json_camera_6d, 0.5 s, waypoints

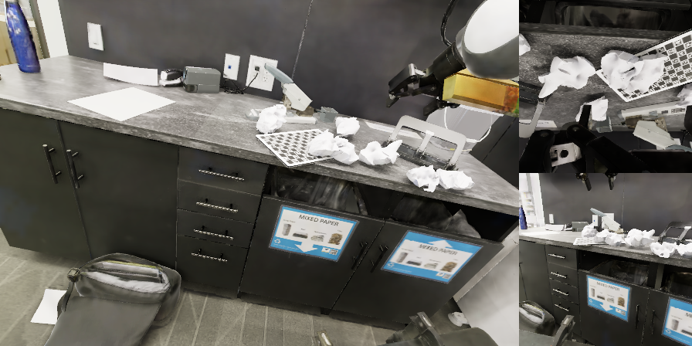R 330 -145 568, -15 32 93, -98 -18 -10, 88. Camera 368, 19 -83 -53
{"arm": {"position": [0.330, -0.145, 0.568], "rotation": [-0.135, 0.929, -0.346, -0.979, -0.179, -0.100], "gripper": 0.088}}

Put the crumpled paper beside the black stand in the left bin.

{"arm": {"position": [0.470, -0.074, 0.698], "rotation": [-0.580, 0.670, -0.463, -0.812, -0.522, 0.262], "gripper": 0.088}}
